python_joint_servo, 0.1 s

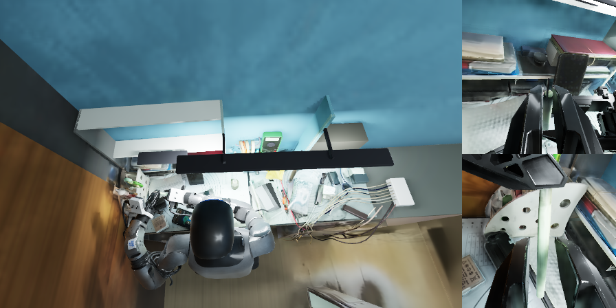R joints -55 8 55 1 23 35 0, 217 233 154, 27 93 -26, 96 -23 17, 20. L joints 23 37 66 -39 -72 54 -26, 214 254 201, 92 -34 -20, -28 -92 27, 7. Camera -25 -38 1046, 42 -2 -91, -6 -100 -1
right.servo_j([-0.965, 0.132, 0.962, 0.017, 0.400, 0.602, 0.000])
right.gripper.move(0.020)
left.servo_j([0.393, 0.645, 1.144, -0.688, -1.253, 0.942, -0.460])
left.gripper.move(0.007)

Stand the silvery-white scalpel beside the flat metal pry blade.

right.servo_j([-0.966, 0.132, 0.962, 0.017, 0.400, 0.604, -0.003])
right.gripper.move(0.022)
left.servo_j([0.389, 0.639, 1.144, -0.687, -1.243, 0.932, -0.457])
left.gripper.move(0.000)
